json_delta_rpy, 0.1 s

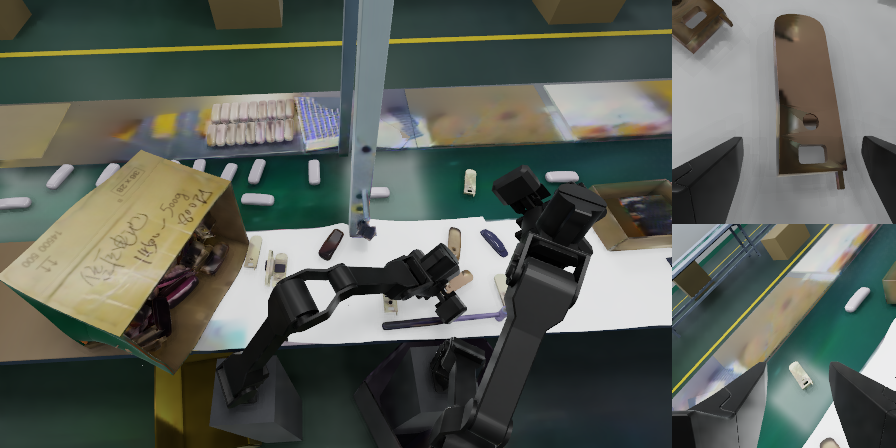R 221 -357 374, 82 -46 -34, -58 -64 -51, 32. L 209 -263 24, 22 -61 -76, -91 -41 7, 60. Camera -154 27 894, 55 -3 -84, -5 -100 0

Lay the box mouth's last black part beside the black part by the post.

{"right": {"grip": 0.38}, "left": {"position": {"x": 0.0, "y": 0.9, "z": 5.5}, "rotation": {"roll": -0.2, "pitch": 0.0, "yaw": 0.0}, "grip": 0.69}}
